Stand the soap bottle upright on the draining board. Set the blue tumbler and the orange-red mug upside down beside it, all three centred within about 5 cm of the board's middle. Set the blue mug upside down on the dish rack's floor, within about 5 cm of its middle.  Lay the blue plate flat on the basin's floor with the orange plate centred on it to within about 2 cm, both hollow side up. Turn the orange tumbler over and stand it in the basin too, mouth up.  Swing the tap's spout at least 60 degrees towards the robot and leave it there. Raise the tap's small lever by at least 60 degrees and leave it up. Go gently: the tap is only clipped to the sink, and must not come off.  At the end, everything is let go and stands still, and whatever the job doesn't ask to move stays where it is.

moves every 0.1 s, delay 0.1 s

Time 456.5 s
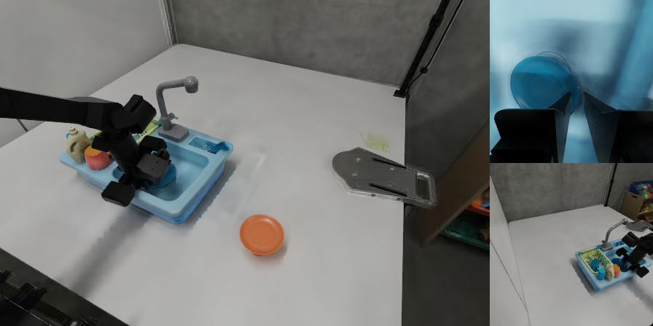C545 R437630359505599514467515407015

R513456490506505497500
R526455481511511495500
R534457477513514494500
R533456478513514493500
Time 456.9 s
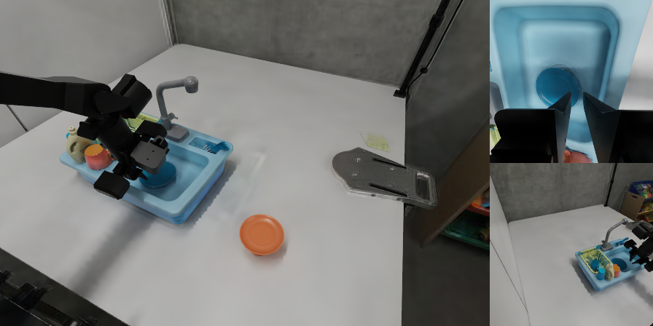C545 R443614354510597522460525412015

R531456479513513493500
R532456478513514494500
R519473486508509496500
R507491495503503499500
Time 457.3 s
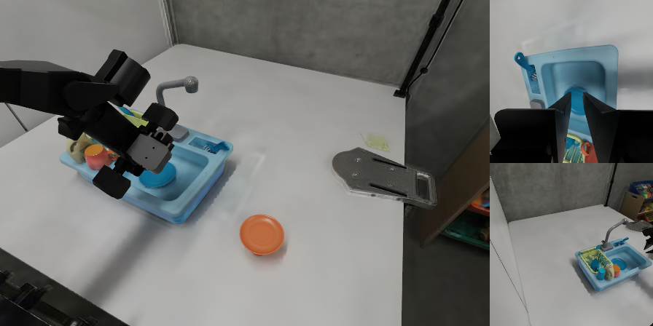C545 R456597346524590535448543426015

hold
hold
hold
hold
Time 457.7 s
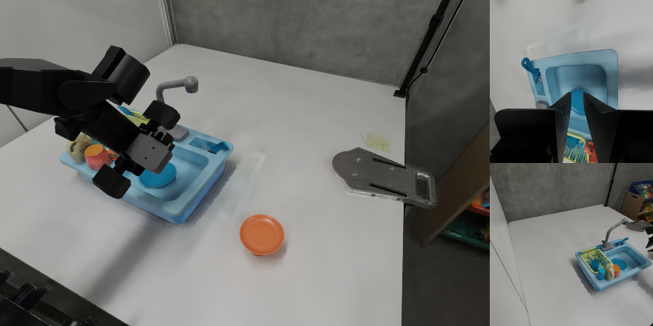C545 R456596346525590536447544427015

hold
R503502500
R511507498501502499500
R521514496503504497500
R531521493505506497500
R539526489506507496500
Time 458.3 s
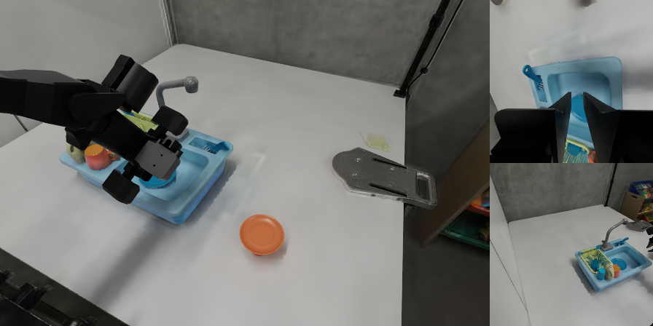C545 R464601345529588538446548431015

R543528484507507495500
R546530477507508494500
R545531472507509494500
R543528469507509494500
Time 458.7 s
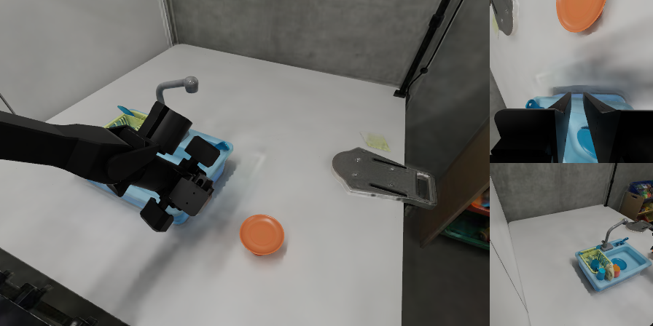C545 R479611337539582542443557441015

R539526466506509493500
R534522465505508493500
R527519466505507494500
R521514471504506495500
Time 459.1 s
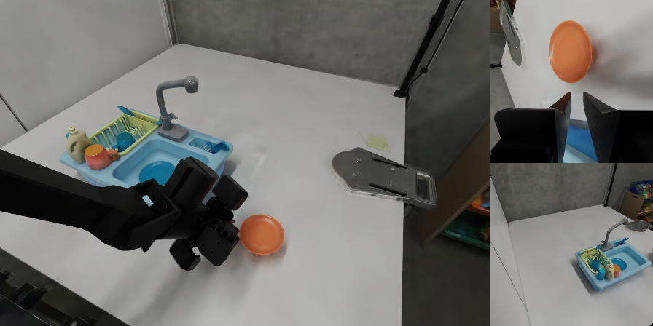C545 R495622322553573543442568455015

R515510478503505496500
R508506487501503497500
R502503495
hold
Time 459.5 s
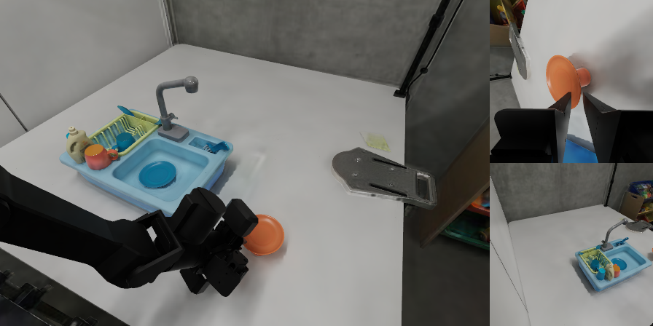C545 R499625316558570542443572459015

hold
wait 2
R501504501
R502508502
R505508504
